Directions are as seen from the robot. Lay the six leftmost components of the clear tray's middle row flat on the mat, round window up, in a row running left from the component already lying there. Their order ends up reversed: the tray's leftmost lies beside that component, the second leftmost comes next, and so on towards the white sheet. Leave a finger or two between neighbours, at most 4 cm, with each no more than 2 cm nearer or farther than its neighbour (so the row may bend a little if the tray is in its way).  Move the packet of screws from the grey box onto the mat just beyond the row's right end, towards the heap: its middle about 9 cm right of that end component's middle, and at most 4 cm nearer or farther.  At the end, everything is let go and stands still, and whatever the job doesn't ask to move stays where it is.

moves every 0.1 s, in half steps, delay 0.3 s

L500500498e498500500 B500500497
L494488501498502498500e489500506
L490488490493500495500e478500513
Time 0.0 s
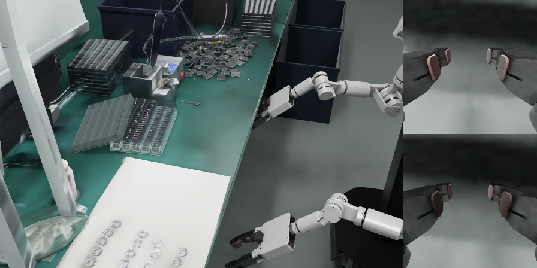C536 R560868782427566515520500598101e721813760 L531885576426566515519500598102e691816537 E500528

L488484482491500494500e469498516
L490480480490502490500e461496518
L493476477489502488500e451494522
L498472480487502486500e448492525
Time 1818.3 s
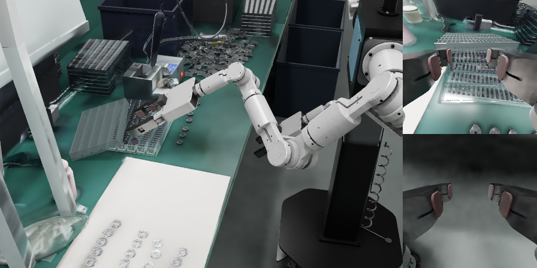C536 R576900771427567515520499598101e710772723 L439772638418556512512496599101e565748561 E500528

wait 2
L502500502499498494500
L505498503498498488500
L504492507499500486500
L501492506500500492500
L501494504501500494500e479472498
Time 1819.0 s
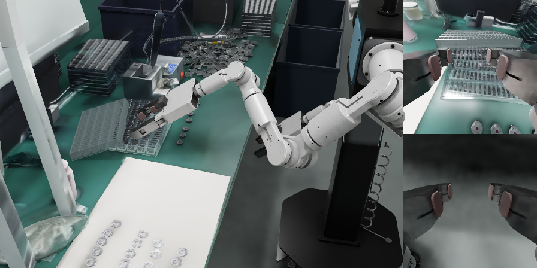C536 R576900771427567515519499598101e710772723 L441772638421560511511496599101e564746562 E500528

L505500503498500490500e473462499
L502496500498500488500
L503494504498500490500
L501494504498500490500
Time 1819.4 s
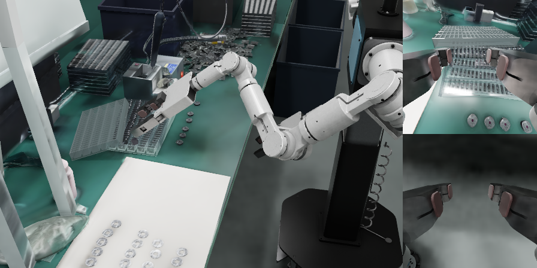C536 R576900771427567515519499598101e710772723 L442772639426566511511496599101e561739565 E500528

L501500504498500490500e478460502
L501500504500500490500e477458498
L500496502499500494500
L500498500
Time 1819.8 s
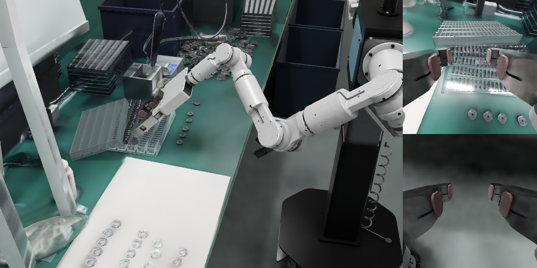C536 R576900771427567515519499598101e710772723 L442772640431572510510496599101e557733567 E500528

L500504500
L500506500e493492487
L500504500e491490485
L499504496
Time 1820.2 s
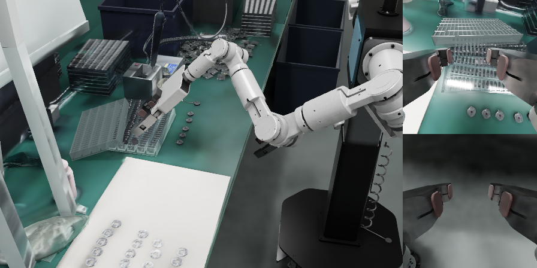C536 R576900771427567515519499598101e710772723 L442772639433574509510496599101e555728567 E500528

hold
hold
hold
L498502498
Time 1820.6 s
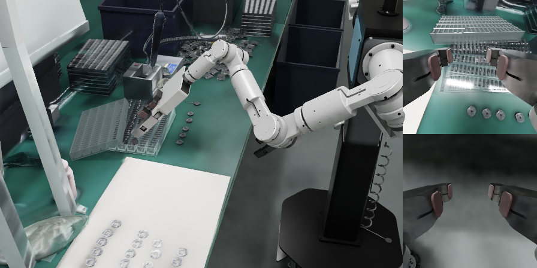C536 R576900771427567515519499598101e710772723 L443773640434574509510497599101e554728566 E500528

L496504499
L496504499
L496504499
hold
L500502498
L500504500
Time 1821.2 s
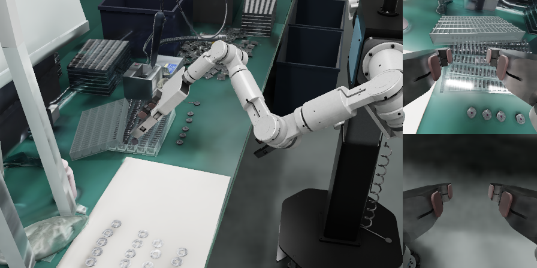C536 R576900771427567515519499598101e710772723 L442774640434574509510496599101e554728565 E500528

L500506500
hold
L500504500
L500506500
L500506500
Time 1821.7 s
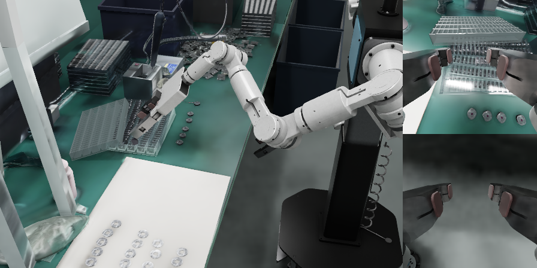C536 R576900771427567515519499598101e710772723 L441774640433574510510496599101e554728565 E500528

hold
L500504500
L500504500
L502504500
hold
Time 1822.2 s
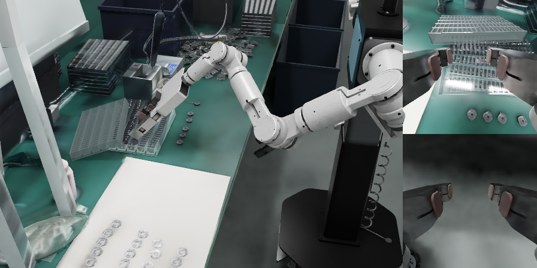C536 R576900771427567515519499598101e710772723 L441775640433574510510496599101e554728565 E500528

hold
hold
hold
L498500500
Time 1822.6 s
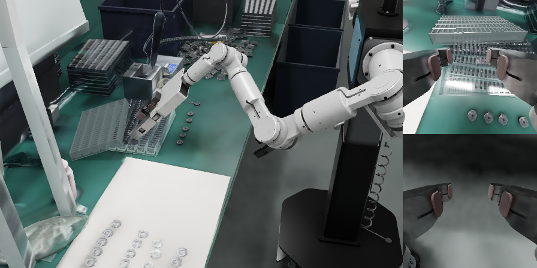C536 R576900771427567515519499598101e710772723 L441775639433574509510497599101e554728565 E500528

L496500501
L496500501
L496500501
L496500501
L496498501
L496498501
L496498501
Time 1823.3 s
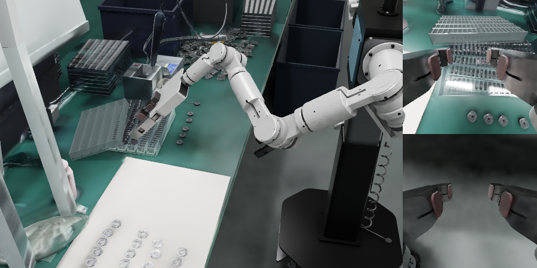C536 R576900771427567515519499598101e710772723 L440775639433574509510497599101e554728565 E500528

hold
hold
hold
hold
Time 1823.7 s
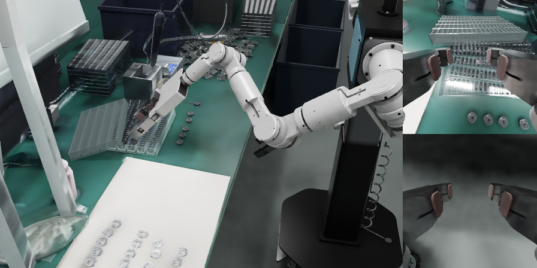C536 R576900771427567515519499598101e710772723 L440775640433574509510497599101e554727565 E500528

L498498500
hold
L498498498
L496494501
L496494501
L498494500
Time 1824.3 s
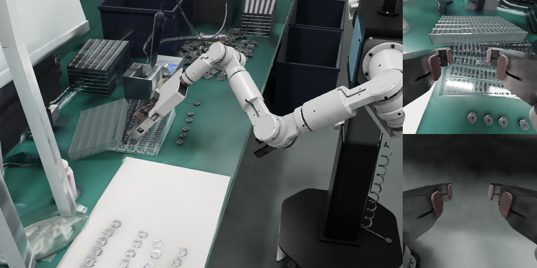C536 R576900771427567515519499598101e710772723 L440775640433574509510497599101e554727566 E500528

hold
hold
hold
hold
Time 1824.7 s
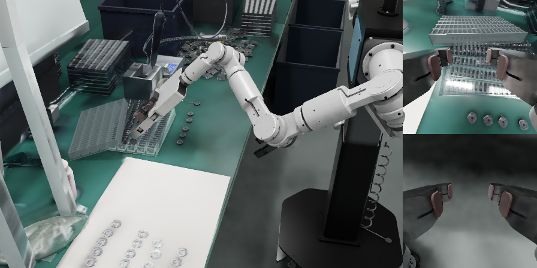C536 R576900771427567515519499598101e710772723 L439775639433574509510497599101e554727566 E500528

L498498500
L496496503
L496498501
L496498501
L496496501
L496496501
L496498501
Le495492495
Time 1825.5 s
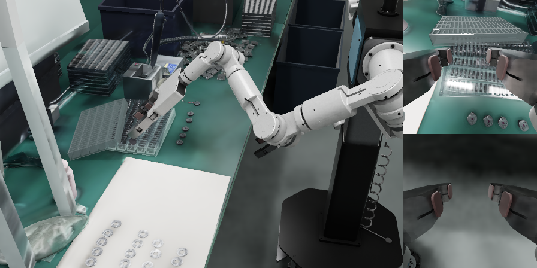C536 R576900771427567515519499598101e710772723 L438774639433574509510497599101e553726566 E500528

Le495492493
hold
hold
hold
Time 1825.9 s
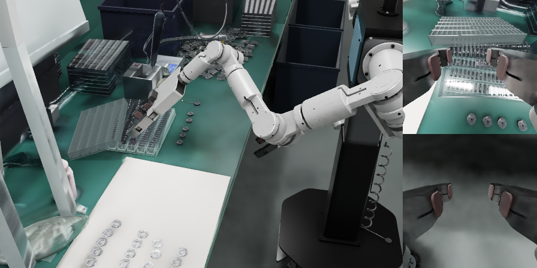C536 R576900771427567515519499598101e710772723 L438774640433574509510497599101e553725566 E500528

L500498498
L497498496
L496496499
L496496501
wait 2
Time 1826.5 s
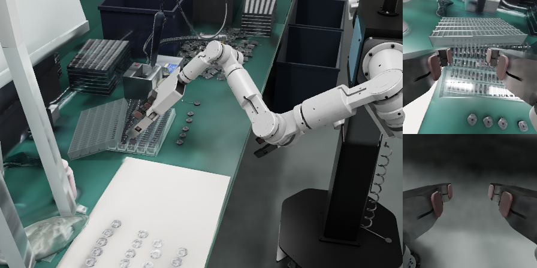C536 R576900771427567515519499598101e710772723 L438774640433574509510497599101e552724566 E500528

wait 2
L502496500501500504500
L504494501502500508500
L506494497503502514500
L509494492504502520500
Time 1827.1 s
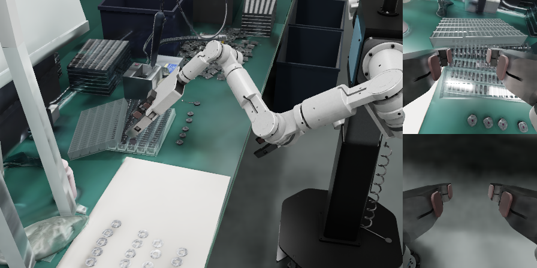C536 R576900771427567515520499598101e710772723 L437773639432573509510497599101e553726564 E500528

L508502490501500516500
L507506495500500510500e526546497
L505504497502500508500e527544503
L505504497504500507500
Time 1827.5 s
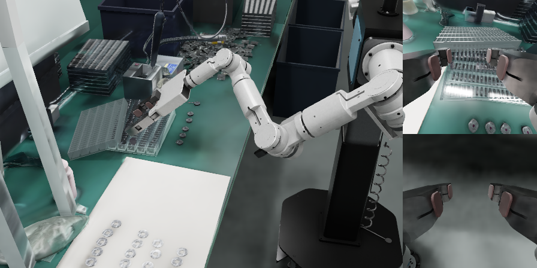C536 R576900771427567515520499598101e710772723 L438772638424565510511496599101e555734560 E500528

L504504497502500508500
L503504493500500508500
L505504493501500506500e525534501
L503506495501500504500e526532509
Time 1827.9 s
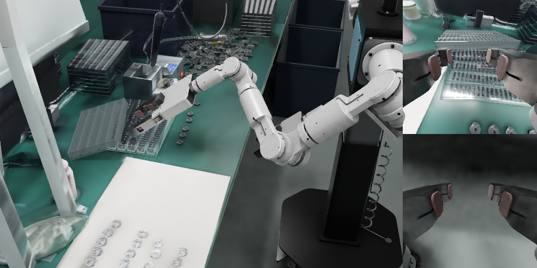C536 R576900771427567515520499598101e710772723 L438771637420559511511496599101e560741558 E500528

L504506501
hold
hold
hold
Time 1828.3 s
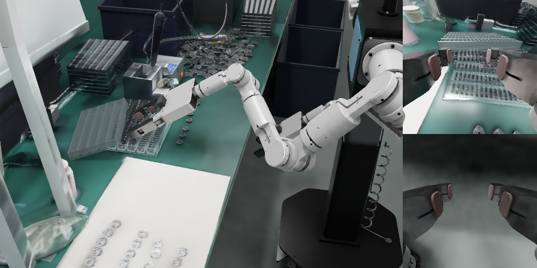C536 R576900771427567515520499598101e710772723 L439772637418556511511496599101e563747557 E500528

hold
L494498491500500510475
L490494482499502516475
L494498481497502517500
L495502485498500511500e531534492
L499504486497502517490e545548489
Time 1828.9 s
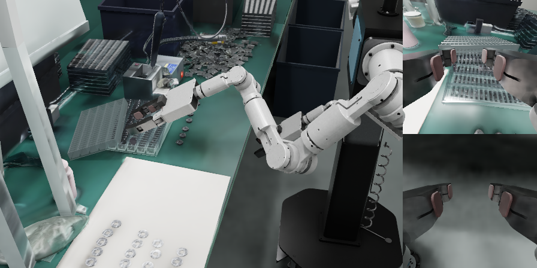C536 R577900771427567515520499598101e710772723 L438771636415551512512497599074e566750555 E500528

L501508484497502525489
L504514487497502515500
L506514489498502509486
L504506487499502515487e541534490
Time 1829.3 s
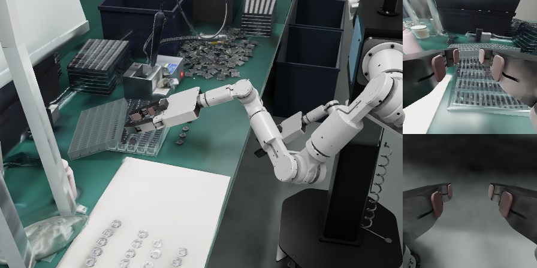C536 R577900771427567516520499598101e710772723 L437769634408537513514500599063e572757551 E500528

L502506487497502515500e547538493
L503510485496500511500
L504508487498500513490
L502508489499500515489
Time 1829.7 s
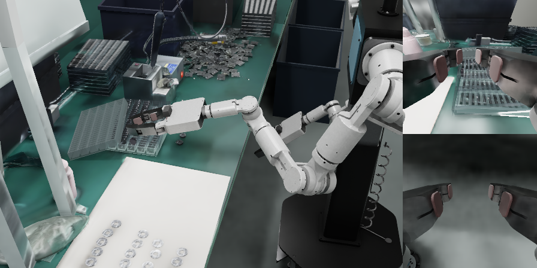C536 R577900771427567515520499598101e710772723 L438770631405528514516504599047e579763545 E500528

L502510489496500513500
L502510491496502511500e527518493
L501506494498502509500e527516494
L501510496
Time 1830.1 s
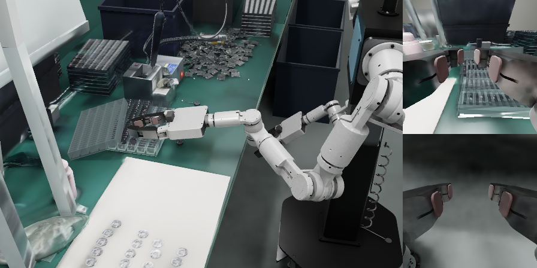C536 R577900771427567515520499598101e710772723 L437770629403518514515506599033e584767543 E500528

L499508496500500502496
L500506498
L500506498
L500504498
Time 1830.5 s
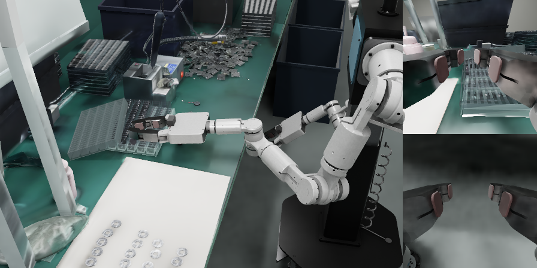C536 R577900771427567515520499598101e710772723 L438772628402514515516508598031e587769541 E500528

L500504498500500500506e509506506
L498506498500500500507e510506508
L497508496
L500506500
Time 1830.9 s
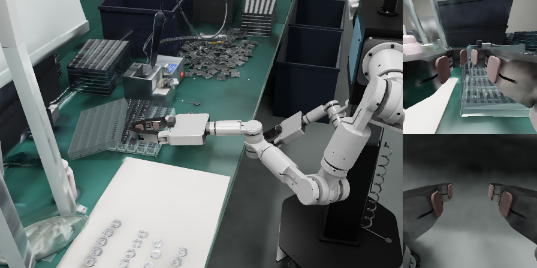C536 R577900771427567515520499598101e710772723 L437773628402513515516508598032e588769541 E500528

L500504498
L500504498500500500505
L500502500500500500505
hold
